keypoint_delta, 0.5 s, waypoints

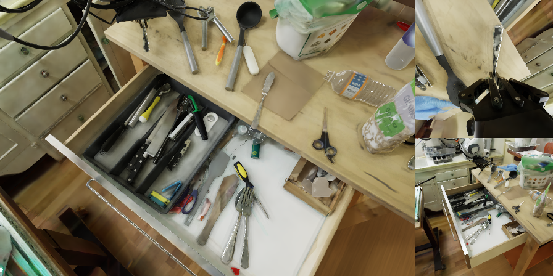R -211 601 728, -7 96 26, -98 -2 -19, 8. Camera 850, 0 89 45, 100 0 0

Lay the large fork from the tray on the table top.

R501511507496501497511502500
